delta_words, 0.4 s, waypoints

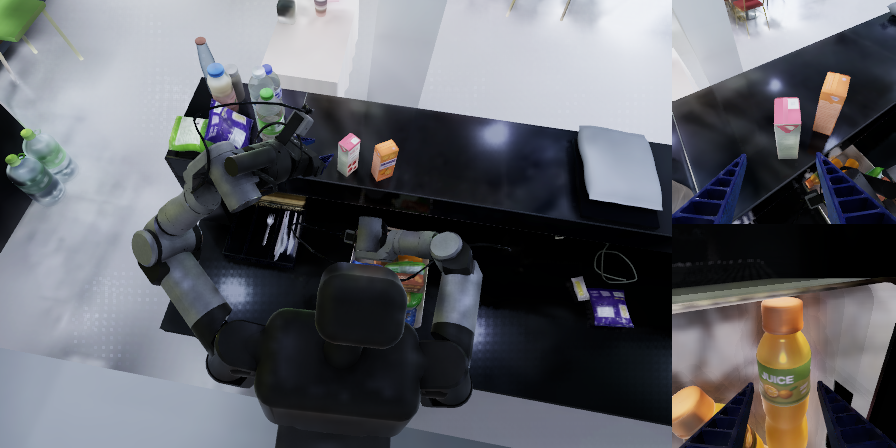R 180 1300 600, 17 90 39, 20 -42 89, 55. L -20 770 598, 60 47 64, 73 1 -69, 60. Camera 1352, 2 89 46, 100 -2 0

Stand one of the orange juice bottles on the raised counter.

R right 4 down 14 away 5 tipaway 0 close 4 L right 0 tipaway 0 open 1
